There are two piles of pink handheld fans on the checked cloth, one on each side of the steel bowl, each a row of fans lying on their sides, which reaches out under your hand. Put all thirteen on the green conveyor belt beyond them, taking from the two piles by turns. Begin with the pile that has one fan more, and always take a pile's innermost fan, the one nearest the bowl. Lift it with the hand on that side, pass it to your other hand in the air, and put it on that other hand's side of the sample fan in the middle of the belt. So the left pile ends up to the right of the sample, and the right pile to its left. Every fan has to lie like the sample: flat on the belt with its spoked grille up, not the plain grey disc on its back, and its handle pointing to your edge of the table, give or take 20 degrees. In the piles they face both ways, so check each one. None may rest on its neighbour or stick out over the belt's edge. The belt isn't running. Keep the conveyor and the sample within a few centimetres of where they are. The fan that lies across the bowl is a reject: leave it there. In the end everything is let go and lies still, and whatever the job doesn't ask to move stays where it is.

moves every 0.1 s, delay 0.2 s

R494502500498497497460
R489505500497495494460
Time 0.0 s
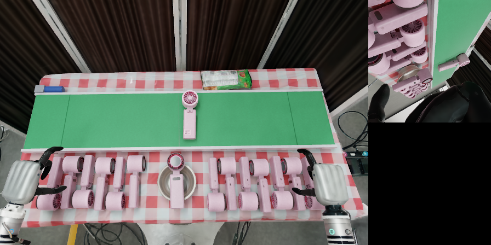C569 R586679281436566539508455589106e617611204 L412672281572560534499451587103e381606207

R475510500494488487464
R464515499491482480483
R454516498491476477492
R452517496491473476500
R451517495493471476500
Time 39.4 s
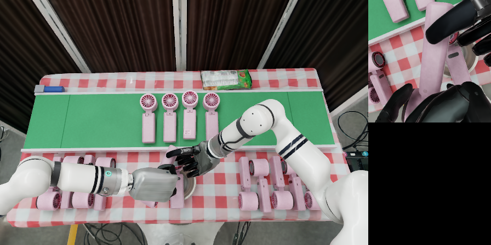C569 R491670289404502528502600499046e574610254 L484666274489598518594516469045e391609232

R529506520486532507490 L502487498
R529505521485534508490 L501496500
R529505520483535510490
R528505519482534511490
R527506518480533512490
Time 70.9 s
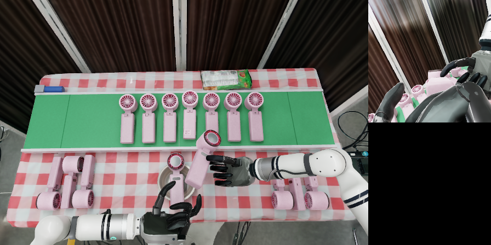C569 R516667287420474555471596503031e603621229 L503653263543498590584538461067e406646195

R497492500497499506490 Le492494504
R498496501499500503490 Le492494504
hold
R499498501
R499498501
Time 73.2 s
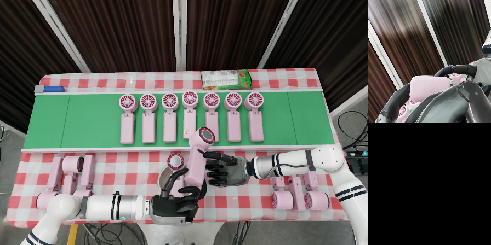C569 R513661287425464556455589496031e599627230 L508652273545496589583539460045e405644209

hold
hold
hold
hold
R500500498500499500524
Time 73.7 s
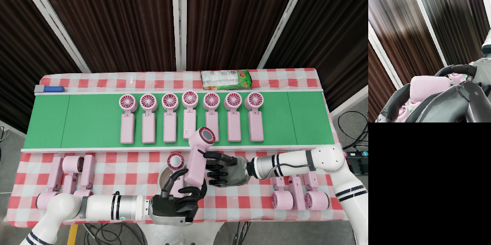C569 R513661287425464556455589496031e599627230 L508652273546496589583539460045e405644209

R501501498500499500524
R511505492500500500515 L497502504502498504490
R521512487500501499506 L493503509504497507490
R523514485 L484509518510496517490
R519512487 L476514525515495526490e472466521
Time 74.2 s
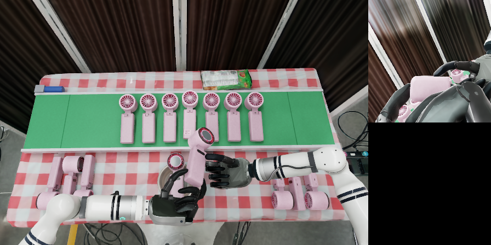C569 R515661285425463555454589496043e600627228 L507653273545496589581543461045e403642211

R511508493 L469517530519496532490
R505506498 L466519530520497535490
R502504500 L464520530520499536490
R502504501 L464519529520502536490
R502504501 L462519528518503537490
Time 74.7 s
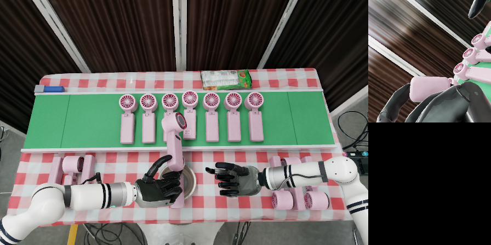C569 R521664280425463555454589496044e602628223 L491663287541496591545588484045e393623223

R502503500 L461519527516503538490
R501502500 L460518527514503539490
L459517526512503539490
L458516525509503540490
L457516525508502540490
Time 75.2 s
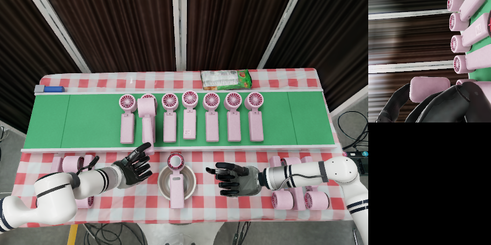C569 R521665280425464555454589496044e602628223 L473674298545502589486599504045e396608238

L457513523506500540490
L458513520503499539490
L458511518501498539490
L458511516500496540490
L462509513498494538490
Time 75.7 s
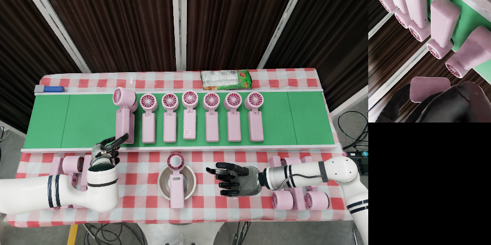C569 R521665281425464556455589496044e603628223 L447682311533527590421560511045e418605254

L467507510497493534490
L475507506497494526490
L483508502497495519490
L492516501498497510490
L498523500500499504490
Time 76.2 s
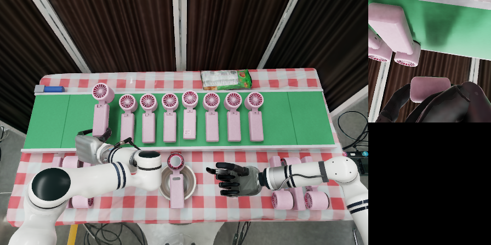C569 R521665281425464556455589496044e603628223 L431686315506542591401513500045e441612258

L501530500
L501531500
L502529499
L502525499
L502517500
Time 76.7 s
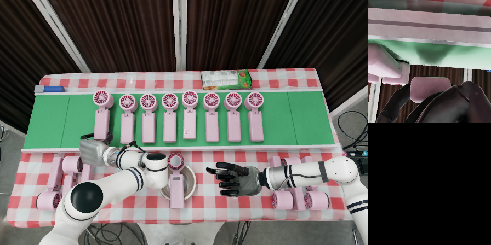C569 R521665281425464556455589496044e603628223 L429700315501543590400507497045e452624253

L502510501
L501502501500501500519
L501498500500500500519
L498497501501500501512
L499499501500500500505
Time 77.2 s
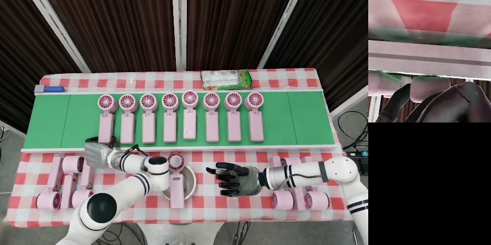C569 R521665281425464556455589496044e603628223 L429704315501543590400507498052e456629249

hold
hold
hold
hold
hold
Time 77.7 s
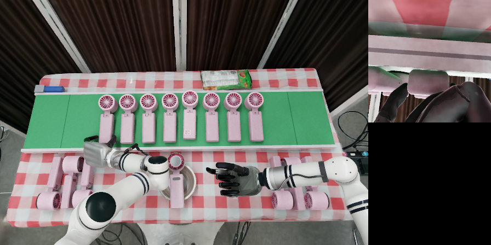C569 R521665281425464556455589496044e603628223 L429704315501543590400507498053e454627251

hold
L500492500
L500483500
L495473496498500502500
L493469491495501503500
L487479477487502507490
L482491465481503510490
L479504452474504511500
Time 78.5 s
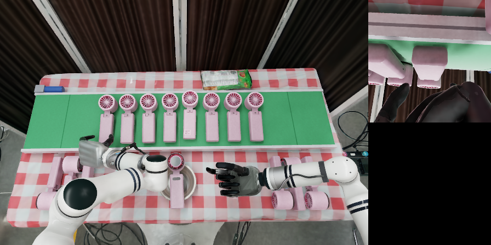C569 R521665281425464556455589496044e603628223 L429695312502550587400504500053e448620255

L476508448471505511500
L477510450473505509500
L479509455475504508500
L486506469482503506500
L491504481490501504500
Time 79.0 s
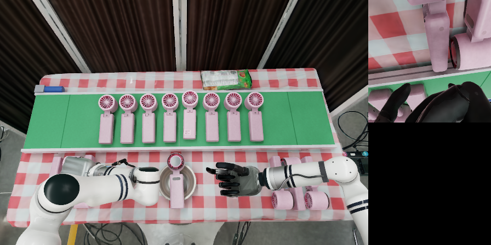C569 R521665281425464556455589496044e603628223 L418698286497586550401489513049e441617257

L496502491496501502500
L499501496
hold
hold
hold
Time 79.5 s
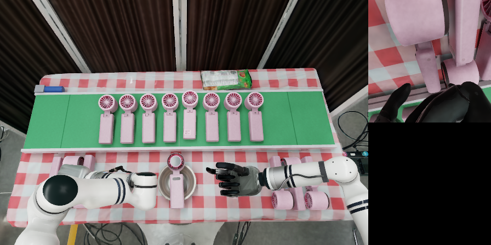C569 R521665281425464556455589496044e603628223 L416699281495590543402487515049e440618256

L499508500
L500516500
L501525499
L501530499
L501524499
L501516499
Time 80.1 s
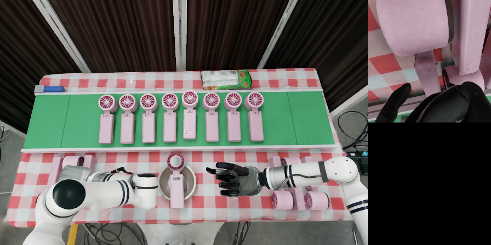C569 R521665281425464556455589496044e603628223 L415706281494590543402486515049e442622255

L500506500499500500463
L501501499499500500463
R498500503498502499523 L501499500500500500486
R496499505495504498523 L501499500500500500485
R492495510491509496514 L500489500500500500485
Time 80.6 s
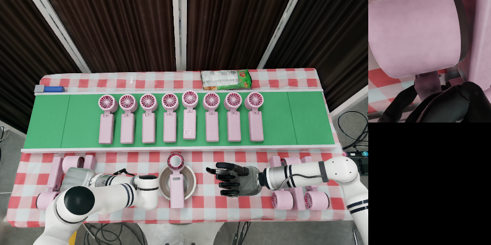C569 R521665281426466558455589495054e603627223 L415711281494590542402487515029e444625253

R488493516487514494505 L500480500
R485489519485517495500 L499465504502500500490
R484488520484519495500 L501457505
R482487520483519496500 L510458512508503497490
R481486520483519498500 L521464518514507493490e496467511
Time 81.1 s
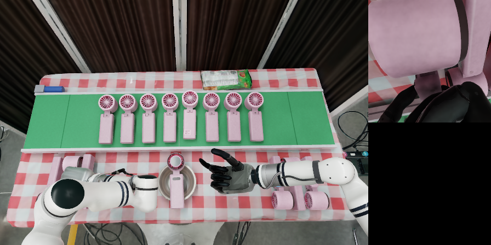C569 R517663289441488580459590484064e605621225 L416702280496591542402488516029e441620256

R480485520481520500500 L536473525520511488490e501472508
R480483519480520501500 L544478531525513485490
R477481519479520503500 L551481531526514481490
R475480518478520505500e478480528 L552480530525514479490
R474479517475520507500e474484527 L553477528524513477490
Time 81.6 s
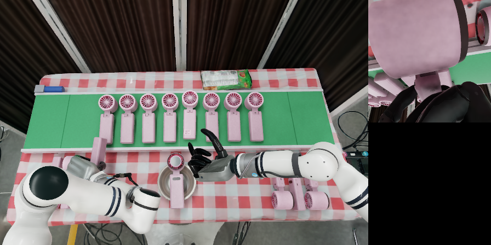C569 R509656300478524594450581468064e602609236 L432688291520570569404500528029e439608260

R472478517474520508500 L553476525524513476490e502497501
R469477514472519511500 L553474523523512475490e502499500
R468477512471517512500 L554473521521513475490
R471479509472514512500 L555472518520514473490
R472480506474511512500 L554472516519514472490
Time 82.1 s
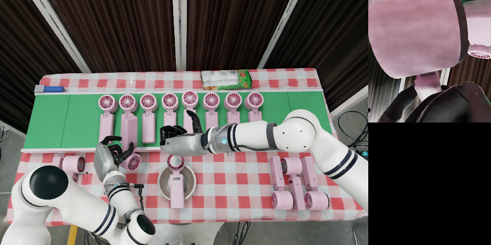C569 R495646310506570571423549458064e587600250 L462674306559513580420524555029e438608260

R480486503481507509500 L550473513517514474490
R485490500488504506500 L546473510515514476490
R492496498494501502500 L532481506510510483490
R496498498 L521487503506507490490
R498500498 L509495501502503496490
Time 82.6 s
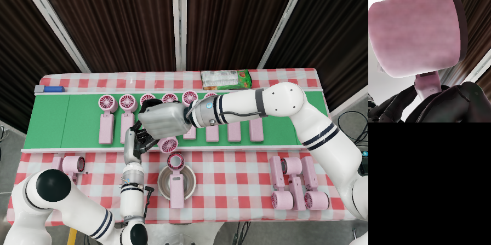C569 R487639313504588548413526458064e577597255 L484662311570466564446534577029e438611259

R498500498 L504497501
R497500498 Le496503499
R497500498 L501498501e496503499
R498500498
hold
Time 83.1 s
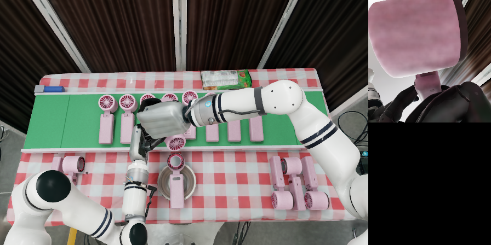C569 R487639312503588547413526458064e576597255 L488660312570461560451535580029e437612258

hold
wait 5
R501506504
R502512508500500501500
R502520511
R501524512
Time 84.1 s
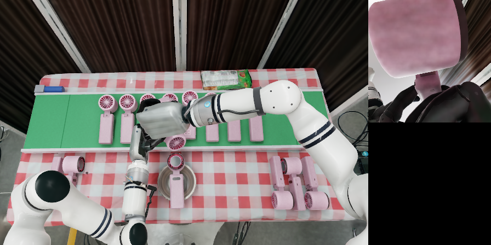C569 R486641313503588547413525457064e575598255 L488660312570460559452535580029e437612258

R501519509
R500513505
R500504502499499500460 L500499500
R499499500499499500460 L500497500
R499497500500500500480 L500498499
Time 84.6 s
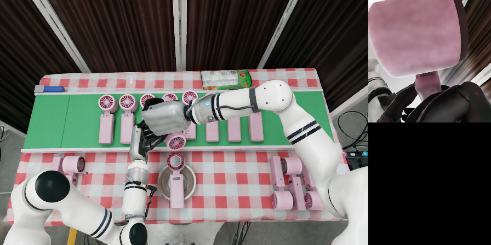C569 R487649318502589546413525457056e571603256 L488660312570460559452535580029e437612258

R499498500500500500483 L500498500
R500499500500500500483
R500499500500500500483
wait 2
L500500499500501500528
L499501498500500500528
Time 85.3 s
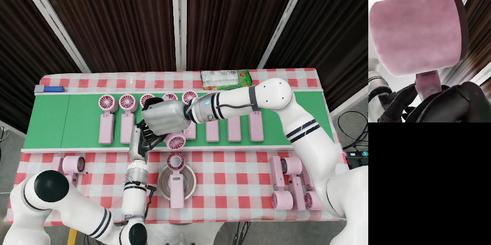C569 R487649318502589546413524457047e570603257 L487660312570460560451535580029e436612258

R506502500503498497490 L490506491500500500518
R512504500505497494490 L480513484500500500505
R528510501510492486490 L479516483
R540514502515488480490 L483513485
R548518501517483476490 L490507491
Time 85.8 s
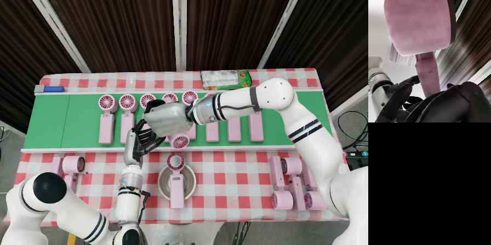C569 R492650317507584553419536454047e572600256 L482662308570459558452534581046e434614257

R549519499517479475490 L496504497
R550520499516477474490 L499502499
R548519499516475475490 L499502499
R547519500514473475490 L499502499
R547520500513473475490 L499502499
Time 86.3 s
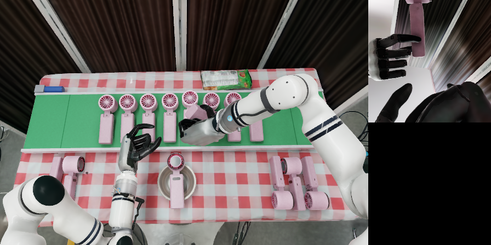C569 R515659317511558581464578449047e576594255 L480663305570460558452534581046e432616256

R547519501512473475490 L499502499
R545519501510472475490 L499502500
R548520502509473474490e503502499
R546519503508473474490e504503499
R546519503506473473490
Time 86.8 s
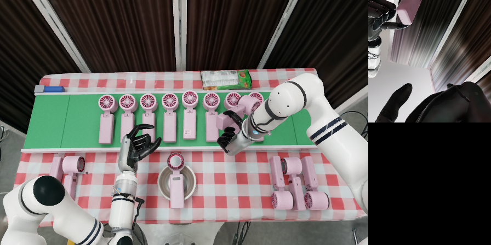C569 R535668317489541591520590462047e578591254 L480664305570460559452534581046e432616256

R547519503505474472490
R547517505504475470490
R547516506503475469490
R547515505502477467490
R547515505501479466490
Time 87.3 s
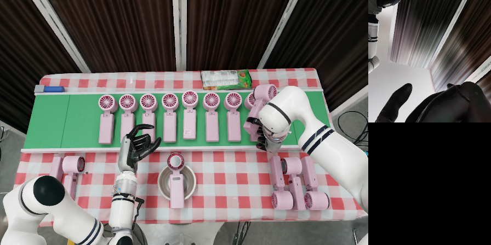C569 R558677318467545583572569492047e577592255 L480664305570460559452534581046e432616256

R546513505498482465490
R546512504497485465490
R537510503498491472490e480528503
R529510502499494478490e483529501
R517517501500498487490
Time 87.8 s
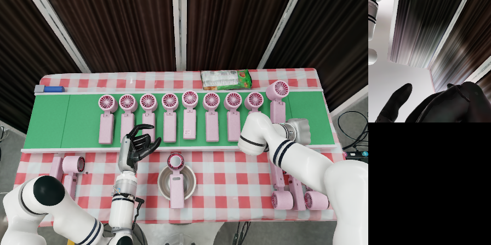C569 R582685320476566571597514520047e568600257 L480664305570460559452534581046e432616256

R508523500500499494490
R502528500
R503529501
R502527501
R502523501
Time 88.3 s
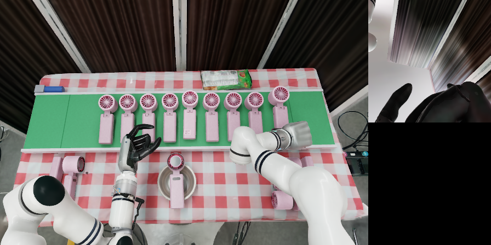C569 R586696320482569570597504522047e562611256 L480664305570460559452534581046e432616256

R502515501
R503508501
R502501501500500499515
R503497500500500499515
R502497501500500499511
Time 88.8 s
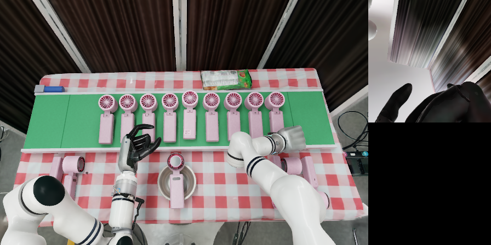C569 R586705320481569570597504522047e557619254 L480664305570460559452534581046e432616256

R502498501
hold
hold
hold
hold
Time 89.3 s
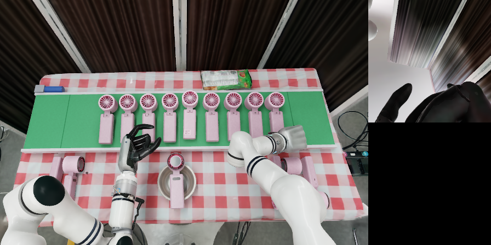C569 R586704320482569570597503522051e558618254 L480664305570460559452534581046e432616256

R500492500
R500483500
R501474495
R500470488499501499500
R499482470495500496490
R497493456493500493490
R496507441490500492500
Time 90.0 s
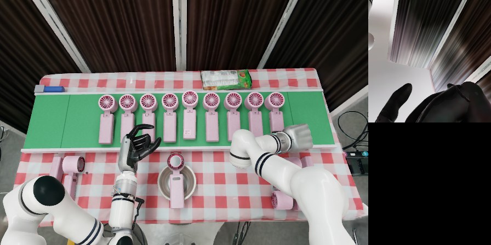C569 R586694317483570569597502522051e563610256 L480664305570460559452534581046e432616256

R497510435490501491500
R497514437490501492500
R497513442490500493500e498522494
R499509460493500495500e498518495
R498506475496500497500
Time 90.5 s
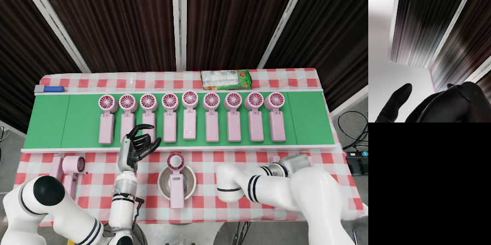C569 R584697286494582556597491522047e563612256 L480664305570460559452534581047e432616256

R500502489
R500502495
R501501498
hold
hold
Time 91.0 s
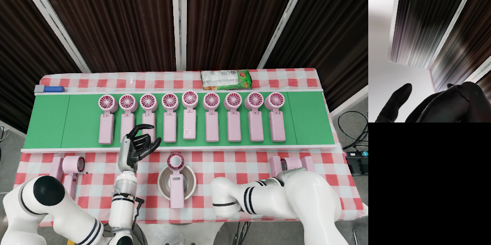C569 R583699280496584554597490523047e562616255 L480664305570460559452534581047e432616256

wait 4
R500508500
R500516500
R500525500
R500529501
R499523501 L502501500499503502524
R499515501 L504503499497506505524
R500505501500500499465 L509504500496515512514
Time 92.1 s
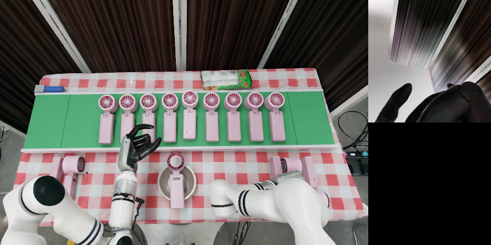C569 R584709279497585553597489522047e560623252 L480664305571460559452535581052e432615257

R500500501499500500465 L512506500495522517500
R500498502500500500485 L513504499498528520500
R499498502500500500484 L515504497501532521500
R499489501500500500484 L513503497506532521500
R499480502 L512501497509532521500
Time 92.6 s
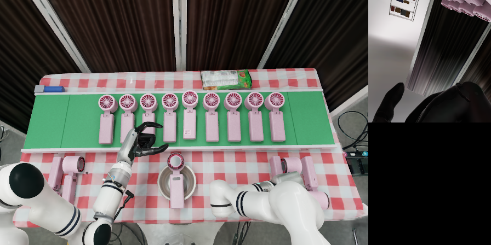C569 R584711279497585553597489522029e559624252 L486668304594485531474530592068e429599260

R499465504 L510500497514531520500e497480498
R497457504500499501490 L509498498519530519500e497489498
R485459510498494506490 L506497499523527517500
R474466515496491511490 L505496500526525516500
R455476521493485517490 L505494502530522514500
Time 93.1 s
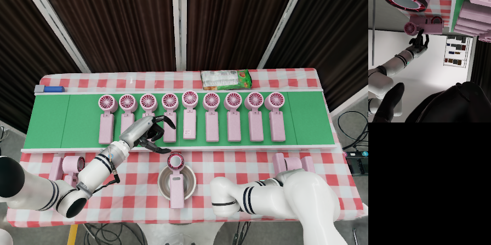C569 R581696279492586550596493526029e564612255 L491669303594524476524502597068e429587259

R444482524492482521490e513457502 L505495502531519513500
R436483526493480524490 L504493504533515512500
R436482526494480524490 L503493505534513511500
R435481525496480524490 L503492506534510510500
R435480524497480524490 L502492506535508510500
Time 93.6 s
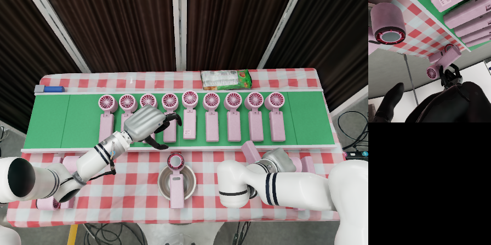C569 R554687290450582527579531553029e571594256 L492666306574563475557462573068e431592260

R436478522498479523490 L501491505532506508500
R436477523500480524490 L501492504529505507500
R440477521501481522490e512506496 L501494502521503505500
R445477519502483520490 L501496500513501503500e496507499
R460483513502488515490 L500498500506500501500e495503499
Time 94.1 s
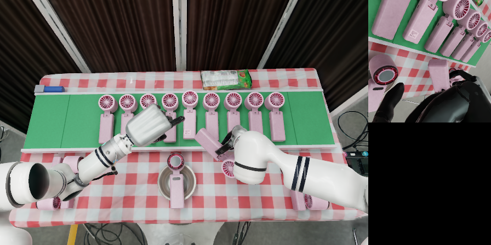C569 R523677300417556498537557573029e578589254 L493662309561579508571441539068e432599260

R474488508502493510490
R489494504501497505490
R495496503
R499498502
R498498502
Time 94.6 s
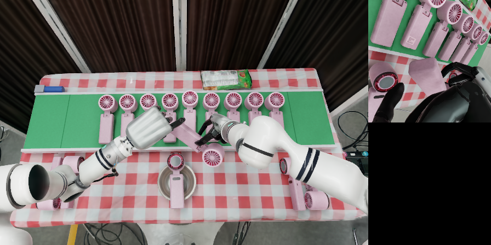C569 R511672303411543488519560578029e580592254 L493661309560579513571440536068e431601260

R498498501
R498498501
R499499501
hold
hold
hold
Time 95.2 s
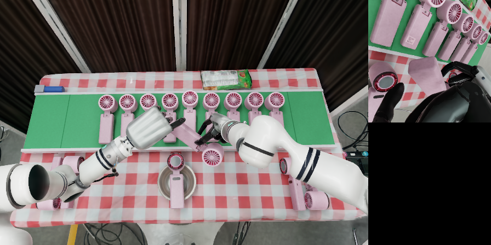C569 R511672303410543488518560578029e580592254 L493661309560579512571440536068e432601260

L504506501499500501500
L508512502
L513518502
L516521502499500501500
L512518501
L508512501
R500498500 L504504501499499500460
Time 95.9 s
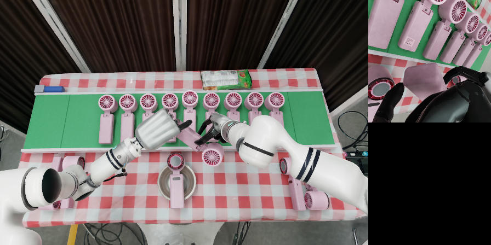C569 R511672303410543488518560578029e580592254 L498668310559580512572441536068e434606259

R500497500 L501500500499499500460
R500498500 L500497501500500500478
L500498501500500500483
L500498501500500500483
L500498501500500500483
